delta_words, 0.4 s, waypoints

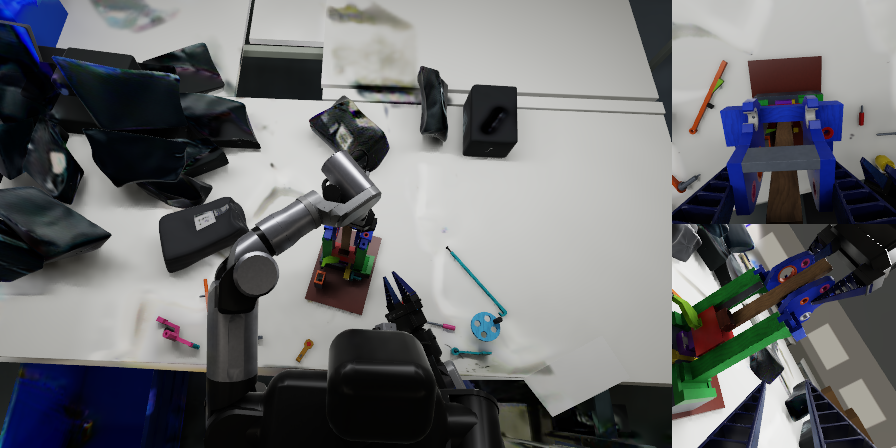R 164 1098 291, -45 -10 89, 46 -87 14, 38. L 52 1016 409, 4 99 12, 95 0 -31, 71. Camera 1298, 2 93 38, 100 -2 0

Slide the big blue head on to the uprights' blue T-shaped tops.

R down 1 tipaway 0 open 1 L left 1 down 1 near 7 tipaway 0 close 42
